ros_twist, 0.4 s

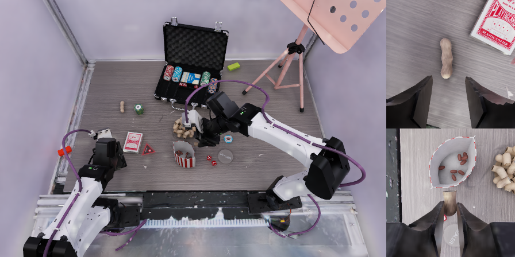R 208 -39 168, 3 69 -72, 100 -8 -3, 18. L 212 297 62, 63 16 -76, 23 -97 -1, 44. Camera -154 18 955, 47 -4 -88, -10 -99 0

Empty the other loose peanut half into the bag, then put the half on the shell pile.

right_twist: {linear: {x: 0.000, y: 0.000, z: -0.003}, angular: {x: -0.01, y: 0.00, z: 0.00}}
right_gripper: {position: 0.015}
left_twist: {linear: {x: 0.000, y: 0.000, z: 0.000}, angular: {x: 0.00, y: 0.00, z: 0.00}}
left_gripper: {position: 0.044}
